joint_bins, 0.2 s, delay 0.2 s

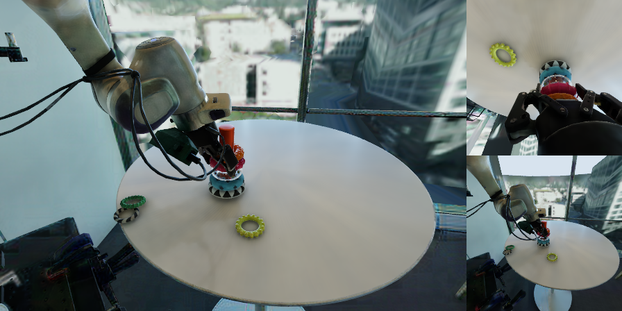R joints 2 12 2 -146 5 180 -4, 550 33 79, 39 3 -92, -8 100 0, 87. Camera 223 -436 420, 55 69 -47, 78 -63 -3

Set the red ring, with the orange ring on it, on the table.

126 109 129 132 126 105 129 168
